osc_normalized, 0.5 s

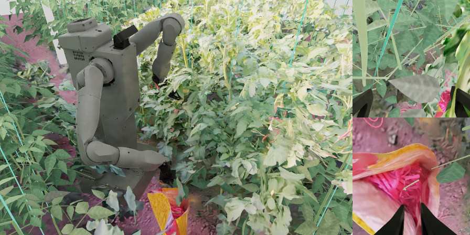R 461 -210 413, 14 19 -97, 95 26 19, 19. L 367 233 781, 78 -4 -62, 26 -89 38, 89. Camera 882 -1287 1715, -28 78 -56, 94 33 0

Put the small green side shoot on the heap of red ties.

[-0.010, -0.032, 0.177, 0.000, -0.014, 0.076, 0.55, 0.000, 0.000, 0.000, 0.000, 0.000, 0.000, -0.98]
